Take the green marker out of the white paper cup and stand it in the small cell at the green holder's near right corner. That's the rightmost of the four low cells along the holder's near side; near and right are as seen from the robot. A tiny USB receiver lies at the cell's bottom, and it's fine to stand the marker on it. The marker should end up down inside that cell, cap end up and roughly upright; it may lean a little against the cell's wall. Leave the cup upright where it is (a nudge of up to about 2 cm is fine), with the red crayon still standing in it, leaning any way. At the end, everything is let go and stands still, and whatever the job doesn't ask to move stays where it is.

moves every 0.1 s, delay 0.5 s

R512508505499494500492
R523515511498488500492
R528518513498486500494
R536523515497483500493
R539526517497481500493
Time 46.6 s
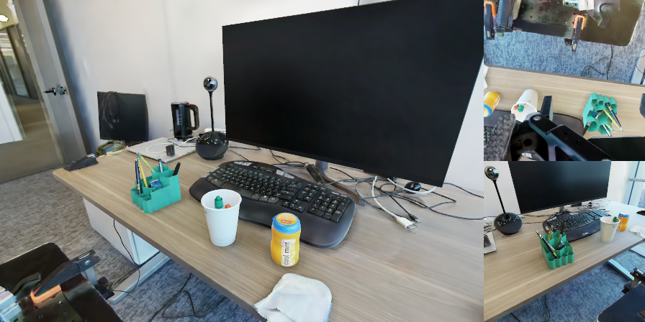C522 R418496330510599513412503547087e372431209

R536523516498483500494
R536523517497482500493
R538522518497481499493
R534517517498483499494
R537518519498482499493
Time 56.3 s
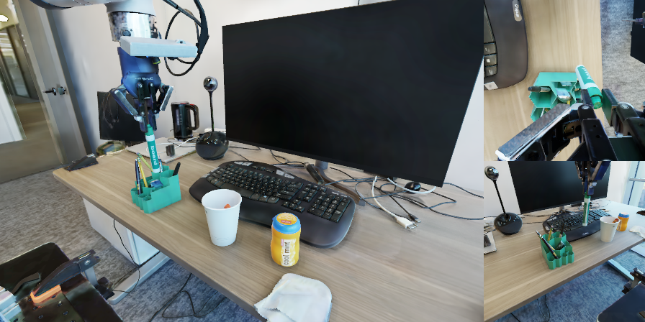C522 R444535389497600501432499427018e411422285

R500519505499502496490
R503519503499502496490
R503518501498502496490
R502516500498502496490
R501512500499502496490
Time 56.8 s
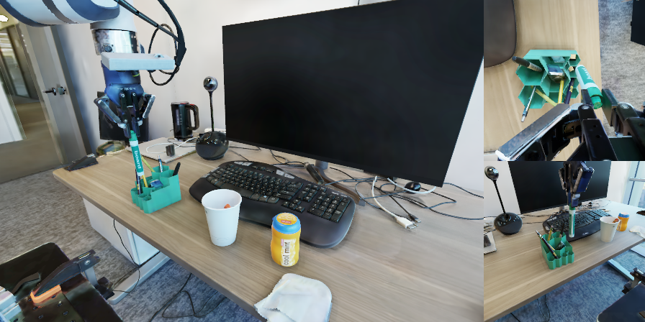C522 R434542396497600501432498427018e410424291

R501510501499502497490
R501509500499501497490
R501509500499501497490
R501508500499501497490
R501506499499502497490
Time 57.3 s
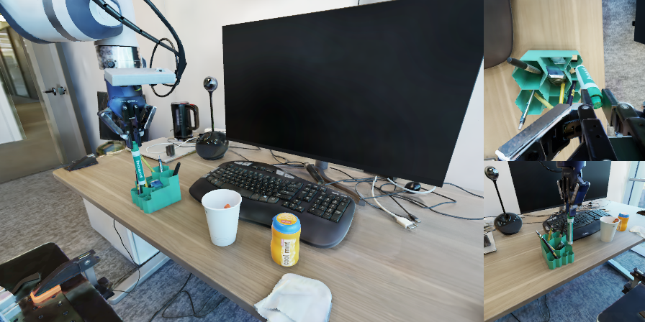C522 R434548397497600500431498427018e411426294

R502503499499502497490
R502501499499502496490
R502499499499501496490
R502499499499501496490
R502499499499501497490
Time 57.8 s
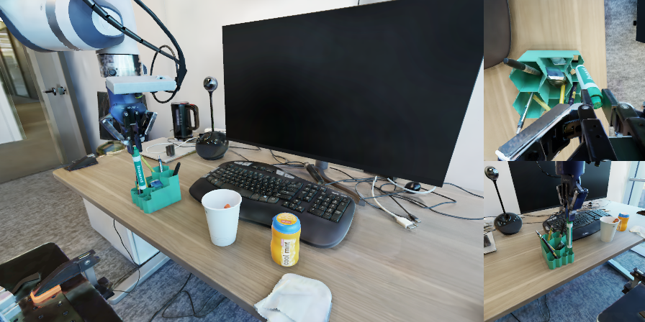C522 R434552397497600500431498427018e411427296

R502499499
R502499499
R502499499
R502499499
R502499499
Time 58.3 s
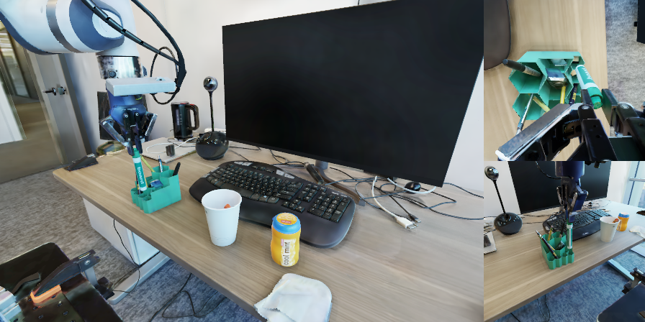C522 R434552397499600500431499428018e411427296

hold
hold
hold
hold
hold
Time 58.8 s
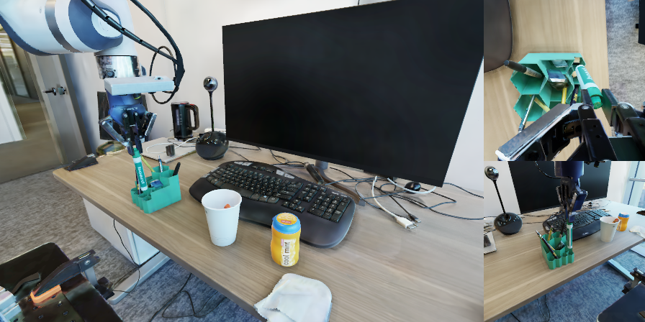C522 R434552397500600500430500428018e411427296

R499505500
R499509500
R499509500
R500512501
R500513501
R501512502
R501512503
R502513503
R501510504
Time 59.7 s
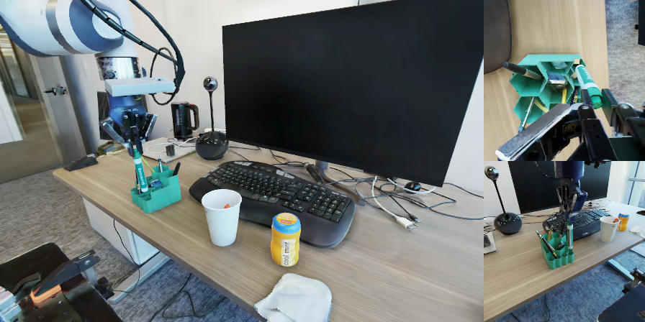C522 R434553396500600499430499428018e411428297

R501509503
R501508503
R501506503
R501505503
R501505503
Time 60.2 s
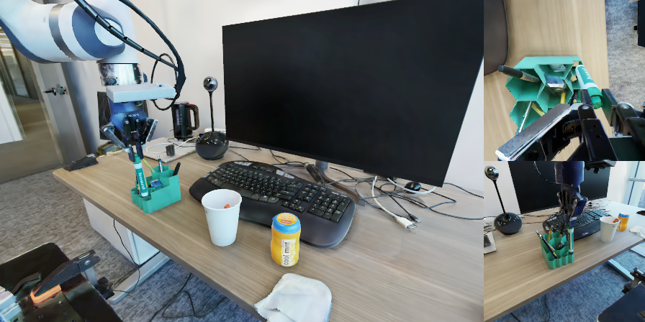C522 R434556396500600498430498428018e411429298

R501504503
R501504502
R501503501
hold
hold
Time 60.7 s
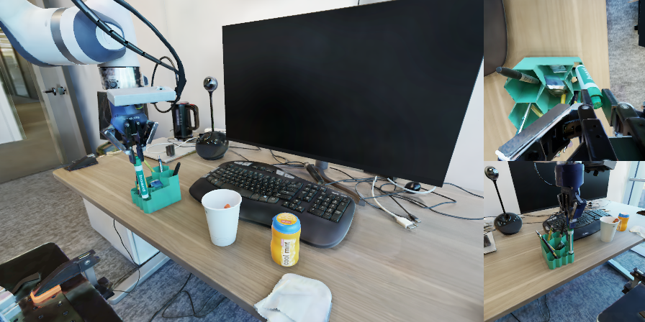C522 R434557397500600498430499428018e411429299

hold
hold
R500502499
R501505500
R501507500
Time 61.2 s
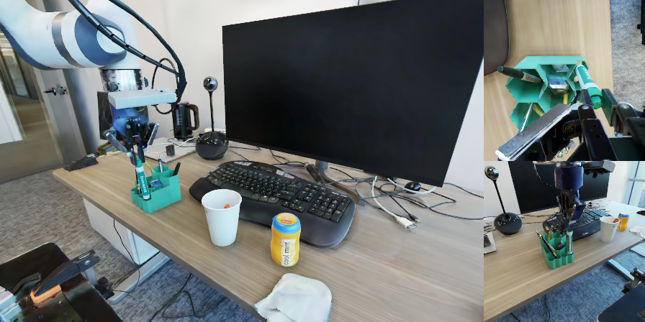C522 R434559397500600499430499428018e411430300

R501509501
R501511501
R501513502
R501513502
R501513502
R501512502
R501508502
R501507501
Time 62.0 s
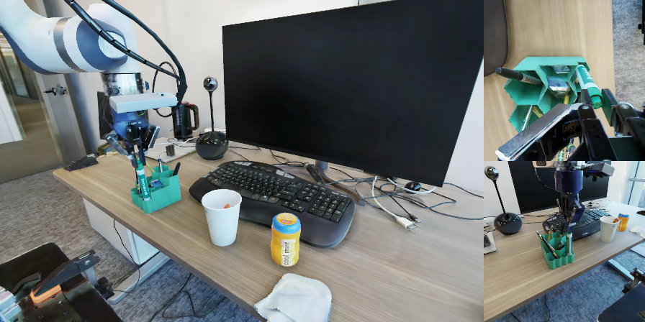C522 R434562397500600499430499428018e412431301

R501507500
R501507499
R500505499
R500503499
hold
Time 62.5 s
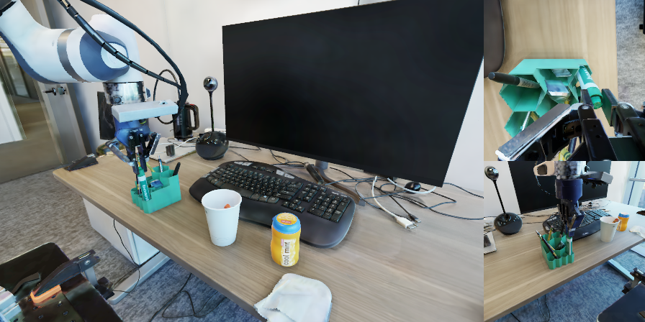C522 R434566397500600499431499428018e412433303

hold
hold
R500501499500500500526
R500501499500500500526
R500501499500500500526
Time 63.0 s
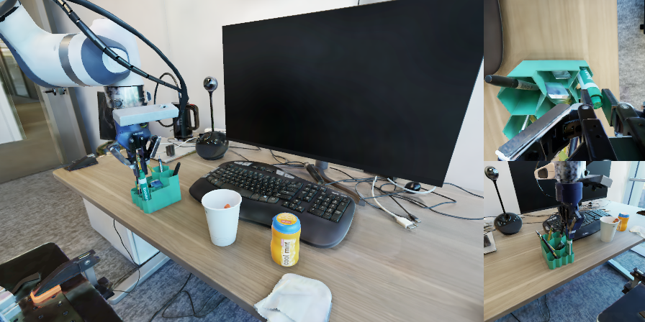C522 R434567397500600499431499428018e413433304

R499501499500500500517
R499477495500500500508
R499453490
R500433480
R499419468
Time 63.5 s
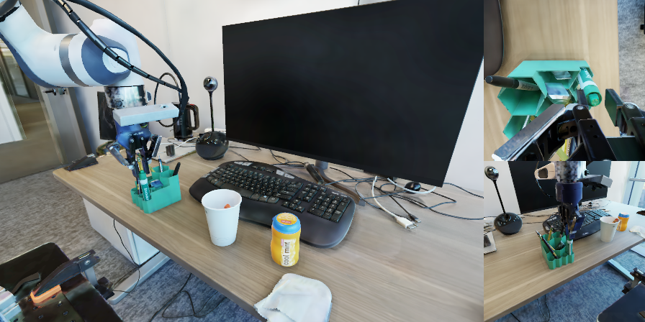C522 R435567397500600499431499428040e413433303

R497436468
R495459472
R493482478
R493496484
R495500490
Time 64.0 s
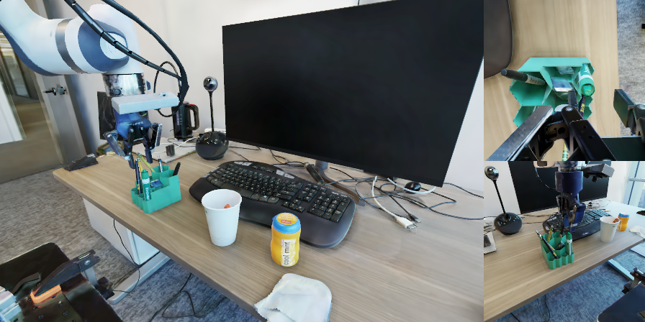C522 R436555397501600501430501429043e412429298

R498498496
R500496500
R500495502
R500495502
R499497502
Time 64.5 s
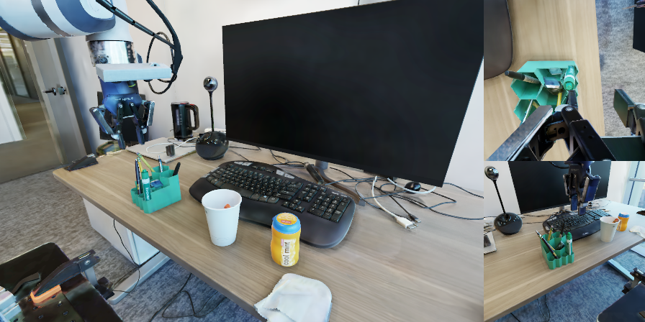C522 R435546390500600499430500428043e409423289

R499499502
R499500502
R499501502
R500501502
R500501502
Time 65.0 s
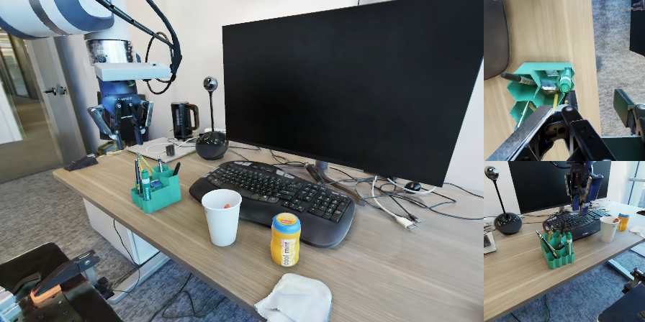C522 R435545390500600499431500428043e409423288

R500501502
hold
hold
hold
hold
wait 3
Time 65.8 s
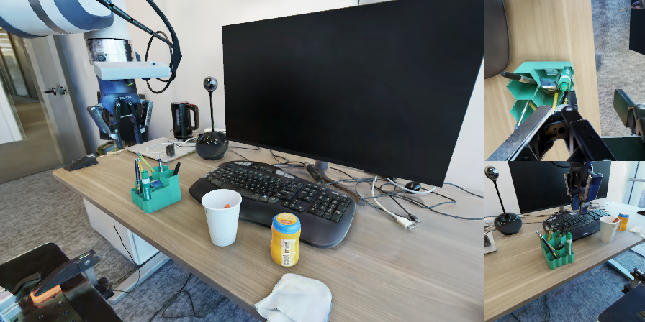C522 R435545390500600499431500428043e409423288

hold
hold
hold
hold
hold
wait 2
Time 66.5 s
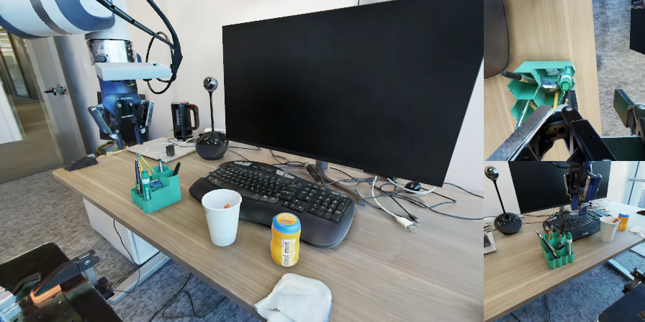C522 R435545390500600499431499428043e409423288

done
